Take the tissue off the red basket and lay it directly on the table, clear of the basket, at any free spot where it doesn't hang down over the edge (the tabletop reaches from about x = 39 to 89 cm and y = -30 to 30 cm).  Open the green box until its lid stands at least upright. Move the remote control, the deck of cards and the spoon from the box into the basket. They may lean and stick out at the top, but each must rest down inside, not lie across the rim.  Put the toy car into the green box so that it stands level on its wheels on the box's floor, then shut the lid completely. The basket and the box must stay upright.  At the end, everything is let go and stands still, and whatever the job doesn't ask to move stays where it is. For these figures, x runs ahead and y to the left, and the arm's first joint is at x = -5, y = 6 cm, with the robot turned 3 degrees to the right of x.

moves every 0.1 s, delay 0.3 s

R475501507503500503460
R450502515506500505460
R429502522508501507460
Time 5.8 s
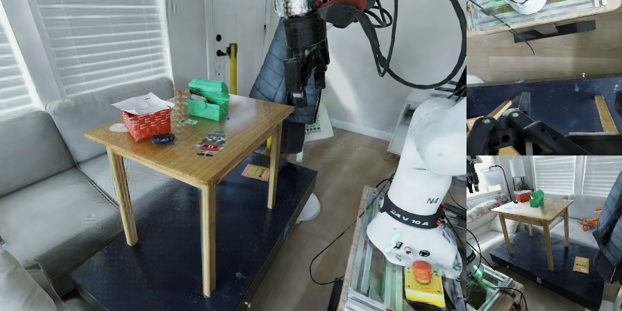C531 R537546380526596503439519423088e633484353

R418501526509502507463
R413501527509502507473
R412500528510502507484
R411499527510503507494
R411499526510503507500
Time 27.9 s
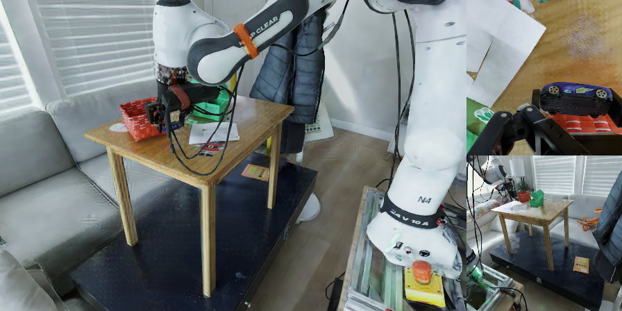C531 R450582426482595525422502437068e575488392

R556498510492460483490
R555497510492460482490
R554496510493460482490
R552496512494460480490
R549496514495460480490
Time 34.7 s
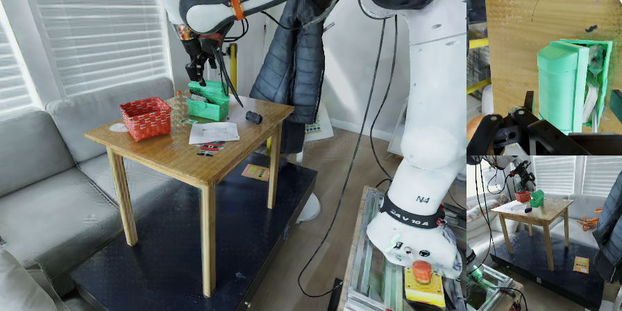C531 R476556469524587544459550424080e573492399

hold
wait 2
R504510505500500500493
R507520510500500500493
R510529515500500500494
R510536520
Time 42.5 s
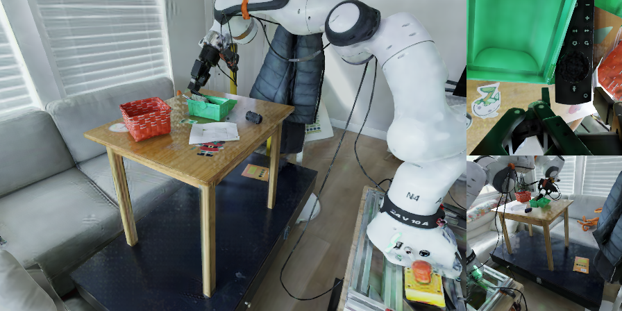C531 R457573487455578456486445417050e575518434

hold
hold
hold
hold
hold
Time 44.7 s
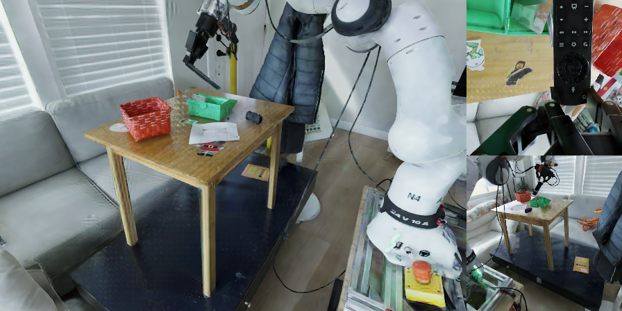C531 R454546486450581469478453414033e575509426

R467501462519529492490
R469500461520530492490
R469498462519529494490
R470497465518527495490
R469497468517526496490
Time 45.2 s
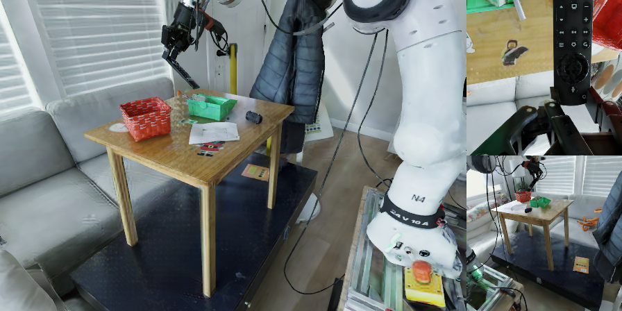C531 R439542475451587500451472417033e572499412

R468497471516525497490
R466497472516525498490
R473497482511518498490
R478499492506511500490
R485501502503507500490
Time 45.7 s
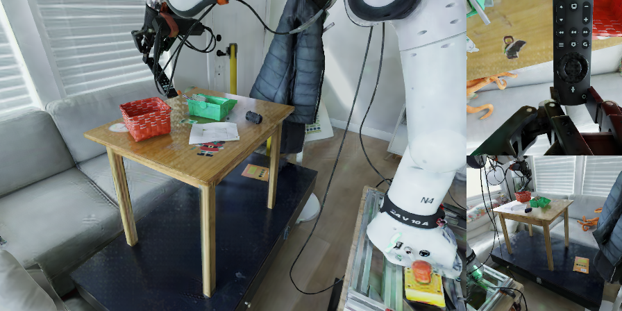C531 R428540460465586537424497435033e565496399

R489502508501505500490
R490503506501504500490
R489504501500503500490
R489502499
R490498498
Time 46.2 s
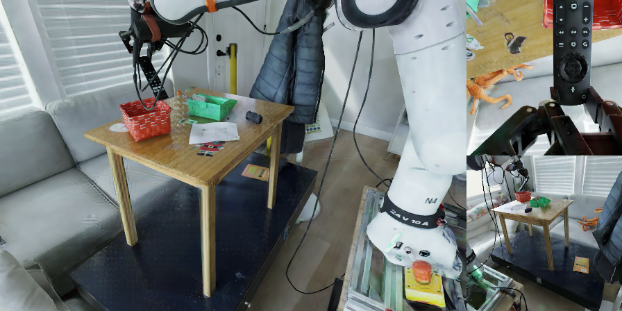C531 R425540458469584544419500441033e560499396

R494494499
R497492500
R500494500
R501497500
hold
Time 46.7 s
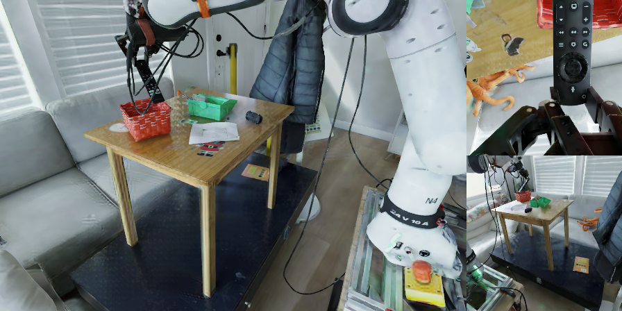C531 R422541458469584544418500443033e557501396

R502501500
R502502500
R502502500
R502502500
R502502500
R502501499
R502501499
hold
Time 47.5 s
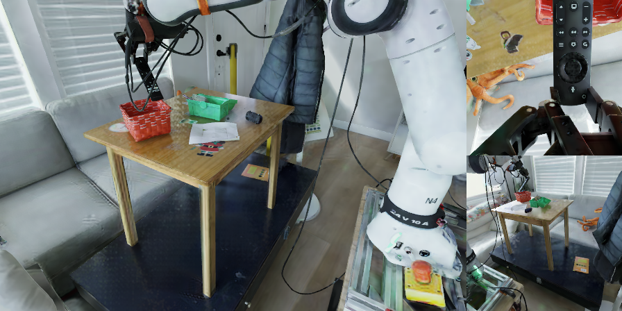C531 R422540458469584544418500443033e557502396

hold
hold
R501498500
R501498500
R501516500
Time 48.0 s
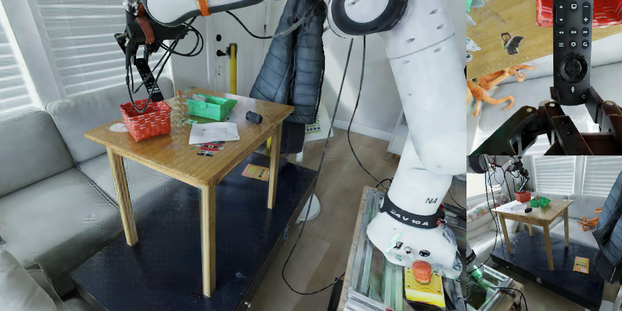C531 R422541458469584544418500443033e557502397

R501535500
R501551500
R501559501
R502551501
R502540502
R501527502
R500519503
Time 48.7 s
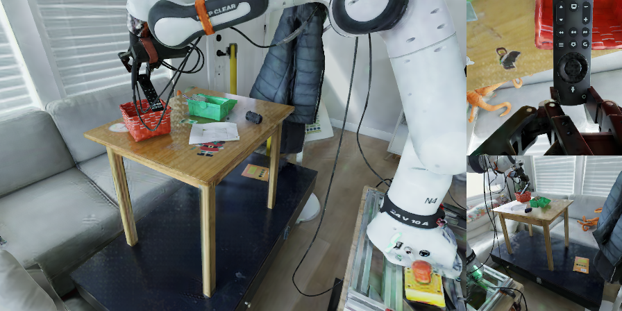C531 R422557458469585543419501441033e558501397

R499510503
R498505503
R498501504
R498499504
R498499504
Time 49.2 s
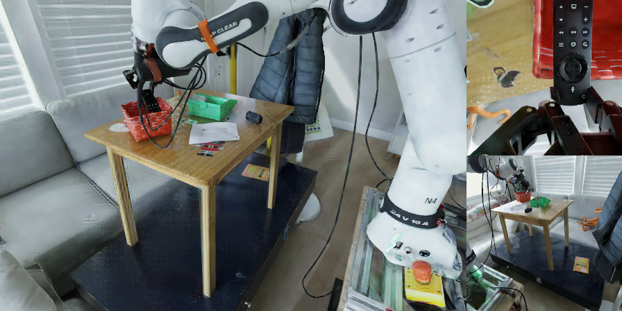C531 R423565457469585543419501441033e558501398

R498499504
R498499503
R498500501
R498500500
R498500499
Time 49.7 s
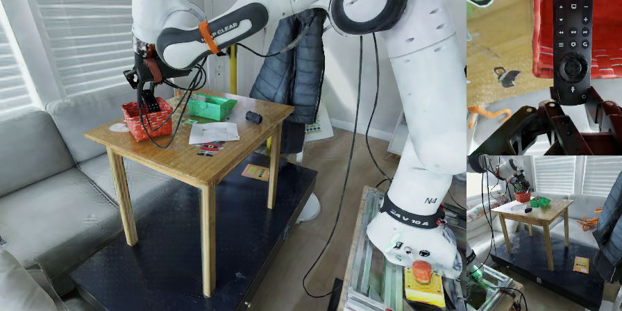C531 R423565458469585544418500442033e558501398

hold
hold
hold
hold
R499500501500500500540
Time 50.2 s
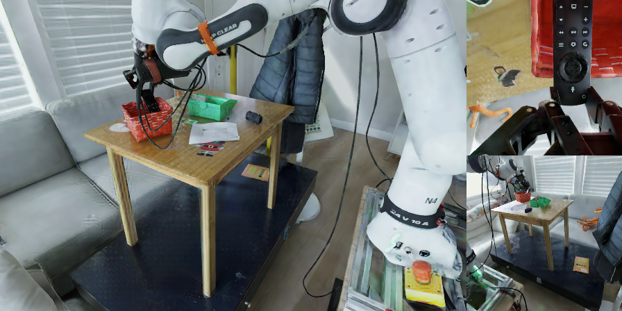C531 R423565458469584544418500443033e558501398

R499500501500500500540
R499500500500500500540
R499500500500500500540
R502492496500500500535
R505485492500500500525
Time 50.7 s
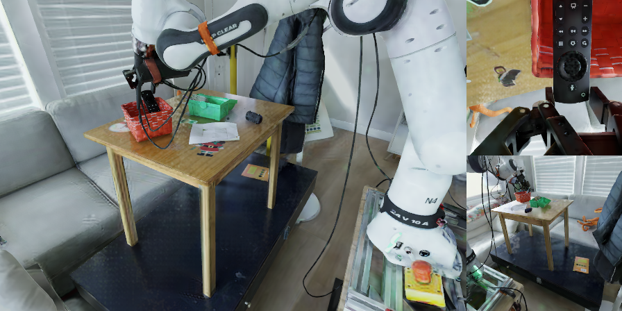C531 R423565458469584544418500443048e558501397

R516476491496506500516
R529471491492512501506
R543481501484522501500
R553494510478530502500
R558506519475537501500
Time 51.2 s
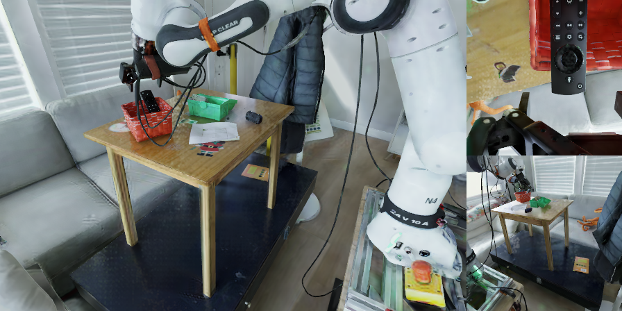C531 R424560457469584545416498446088e560500397

R559514523474540501500
R556516522474541500500
R551514519475542499500
R547511516476543498500
R543509515476543497500
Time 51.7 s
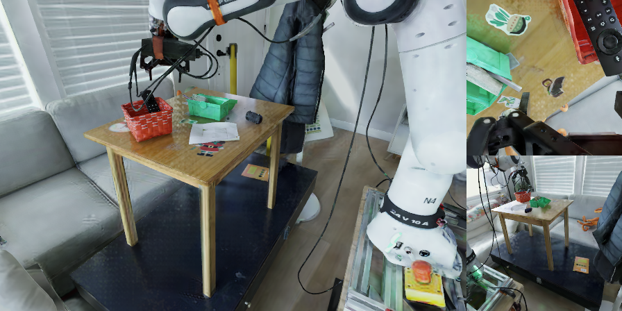C531 R443560466483594531401486491088e564497399

R538510515476543497500
R535512517476543496500
R521510511482530497500
R507507503488517499500
R497504495493507500500
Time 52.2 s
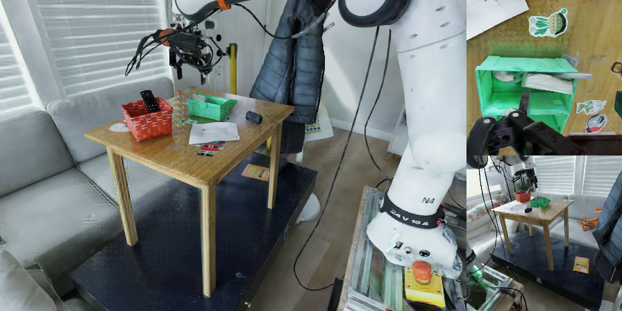C531 R463563475499600510413494549088e565498404

R494501490495503500500
R495500489495501500500
R496500490495500500500
R497501493496500501500
R497501497
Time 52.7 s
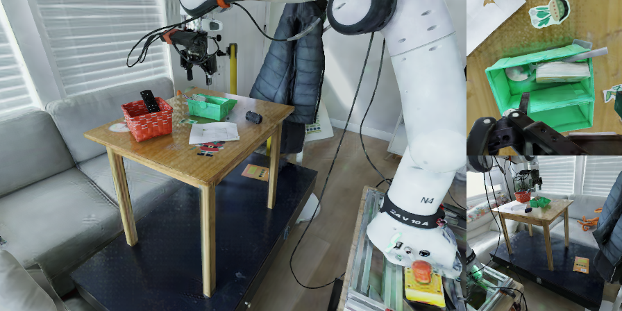C531 R466565478501600504421498561088e564502408

R499501498
hold
hold
hold
hold
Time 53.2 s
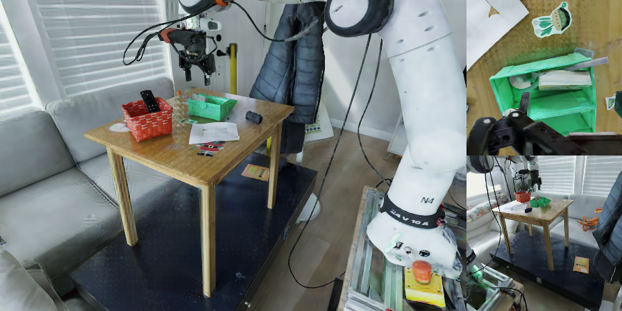C531 R464565475500600500421500562088e563503408

R501512501
R501525501
R501533501
R500536501
R501530500
R501523500
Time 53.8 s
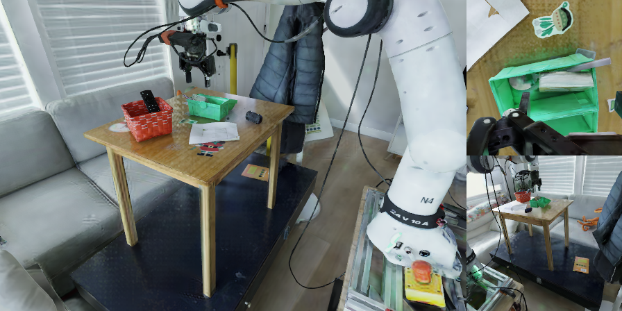C531 R464569476501600499421501562088e563503409

R502513499
R502506500
R502503500
R502501500
R502501500
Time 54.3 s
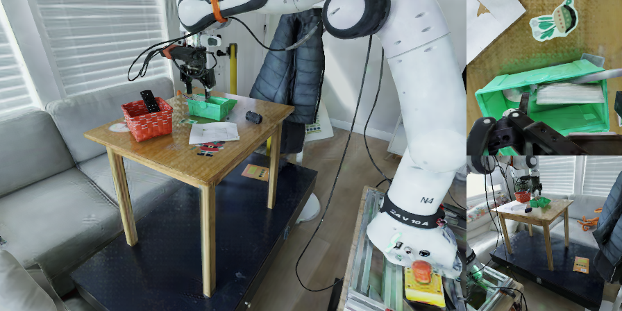C531 R464577476501600498421502562088e563504409

R502502499
R503501499
R503500498
R503498498
R503498499
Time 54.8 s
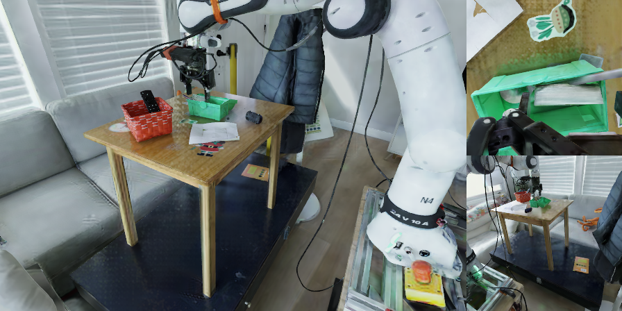C531 R464578476500600499421501562088e563503409

R502498500
hold
hold
R499501501
R499501501
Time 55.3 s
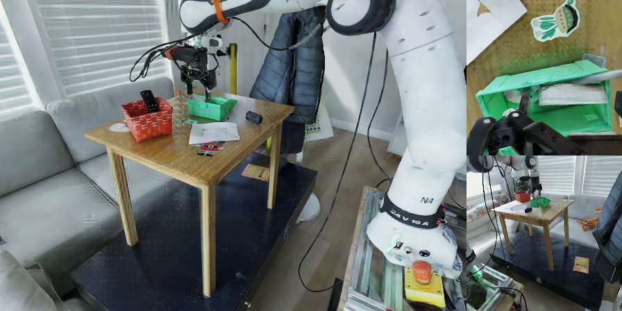C531 R465577475500600500421500562088e564502408

R499501501500499500460
R499501501500499500460
R499501501500499500460
R499501501500499500460
R499501501500499500460
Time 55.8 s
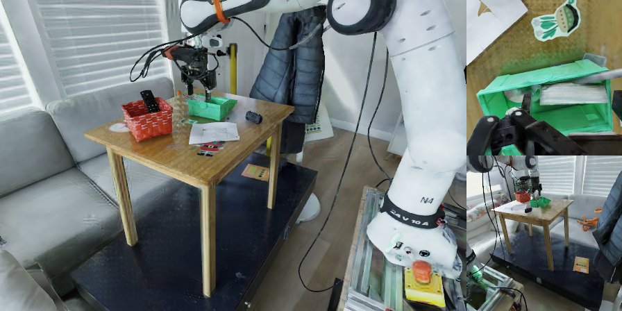C531 R465577475500600500421500561078e564502408

R499501501500500500460
R499501501500500500460
R499501501
R499501501
R499501501
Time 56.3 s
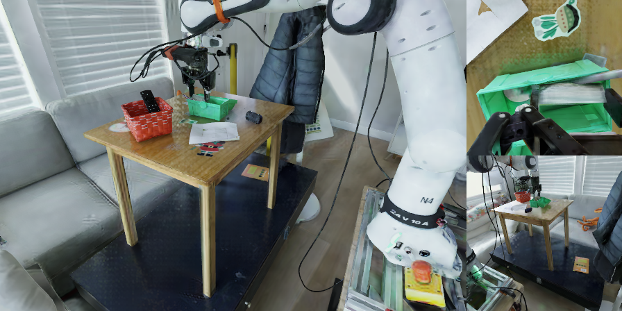C531 R465577476500600500421500561070e564502408

R499501501
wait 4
R499488501
R500475501
R501453499
R503434497
R503422493
R502418491
R484437476502503503490
R465458464504507506490
R450482451506510508490
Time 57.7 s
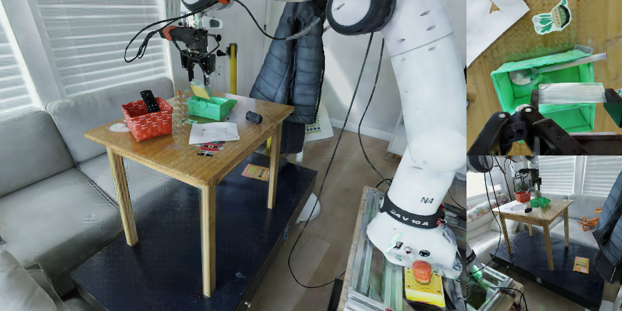C531 R466557476499600500421499561070e563502407

R444494444507513509490
R444499444508514510490
R448500446509515510490
R452499448510515510490
R453498449510515511490
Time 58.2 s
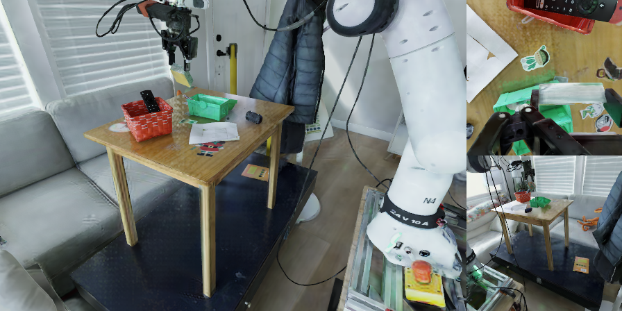C531 R446548459488599507426486566070e560502401

R453497449510515511490
R453497450510515511490
R468497467508512508490
R483497484505508505490
R496495500503506503490
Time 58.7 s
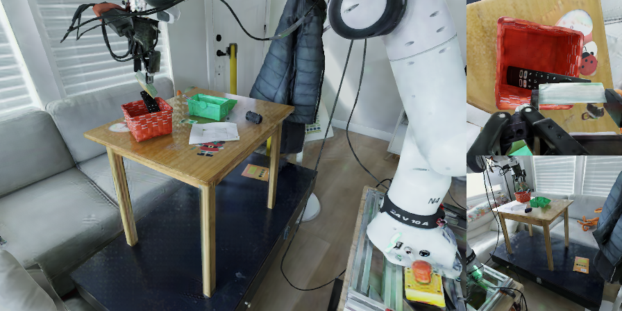C531 R424549438476595520440469574070e555502393

R501493508502505502490
R503493508502504501490
R502493504501504501490
R502493501501503501490
R501494499
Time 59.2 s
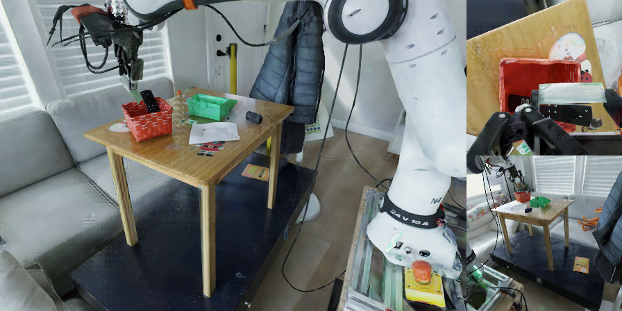C531 R419550434474593524445465575070e553503389

R502496498
R501497497
R501499497
R502501498
R502501499
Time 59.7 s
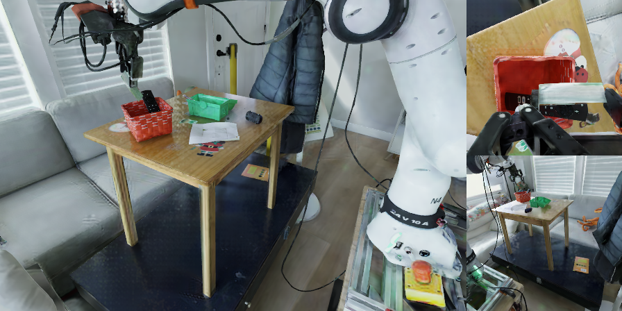C531 R419549435473593526447463577070e553503389

R502502500
R502502500
R502502501
R502502500
R502502500
R502501499
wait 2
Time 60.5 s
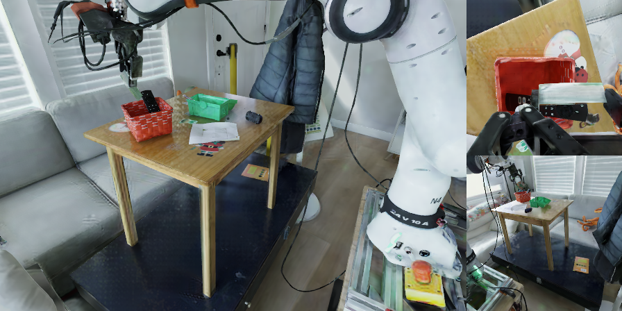C531 R419548434473593526447463577070e553503389

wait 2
R501518500495500496490
R501537500490500493490
R498554500485499491490
R492563500482499490490
R488556501485498493490
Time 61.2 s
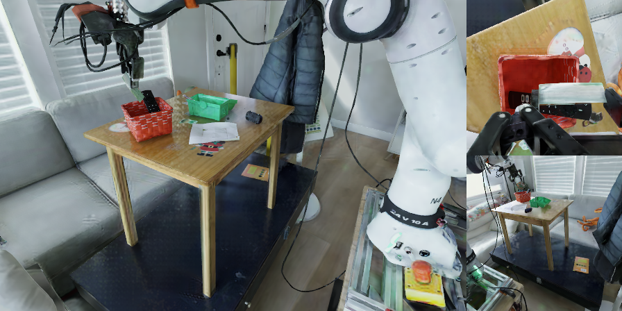C531 R421550434476594525447466578070e553503390

R484546501489497496490
R484532499493497499490
R486522497495497501490
R488511496496497502490
R488504497497497502490
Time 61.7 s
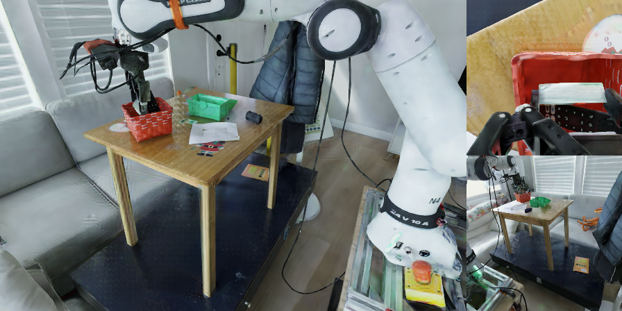C531 R423571435488599510445485582070e547512394

R489501498497497503490
R489501499497498503490
R489502499497498503490
R489502499498498503490
R490502500498498502490
R491503501
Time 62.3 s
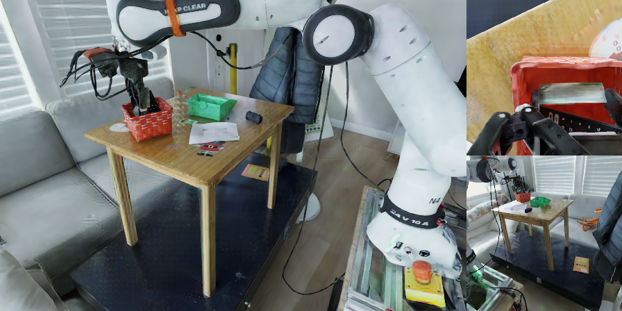C531 R423574434489599508445487582070e545515395

R494502501
R497501501
hold
hold
R502499500
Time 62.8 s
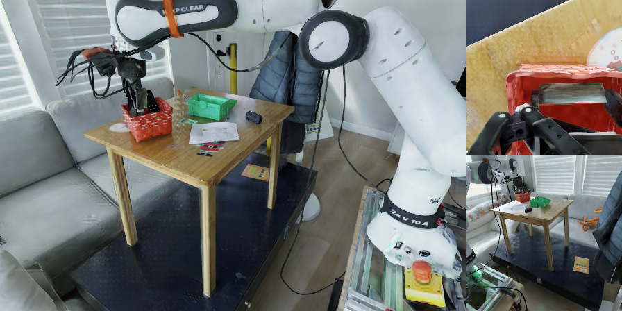C531 R420575434487599506443487582070e544517396

R503499499
R503500499
R503500499
R503500499
R502500499
hold
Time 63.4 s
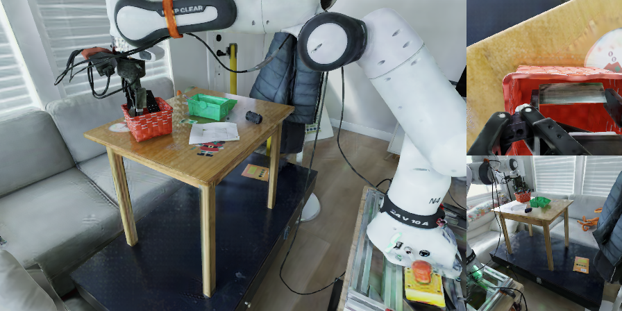C531 R420575434487599506444487582070e543517396

hold
hold
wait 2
R501499500501500500514
R501499500500500500509
R501499500500500500509
